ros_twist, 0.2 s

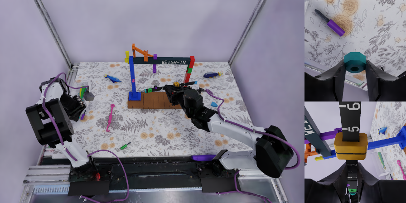R 335 -68 245, 93 28 -22, -24 2 -97, 16. L 273 413 83, 10 -24 -97, -82 -58 6, 32. Camera -199 42 899, 57 -4 -82, -3 -100 2

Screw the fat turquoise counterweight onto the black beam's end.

right_twist: {linear: {x: 0.000, y: 0.000, z: 0.000}, angular: {x: 0.00, y: 0.00, z: 0.00}}
right_gripper: {position: 0.000}
left_twist: {linear: {x: 0.070, y: -0.084, z: 0.009}, angular: {x: -0.35, y: -0.21, z: 0.62}}
left_gripper: {position: 0.000}
